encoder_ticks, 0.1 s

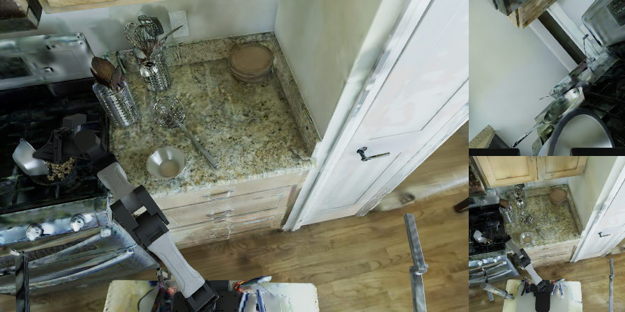R joints 40 134 108 38 -43 50, 393 507 189, 12 98 15, 75 1 -67, 5. Camera -88 -86 966, 52 -1 -86, -2 -100 0
2498,3572,3273,2479,1557,2622,5

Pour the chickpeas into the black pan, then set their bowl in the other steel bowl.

2514,3539,3283,2390,1575,2539,0
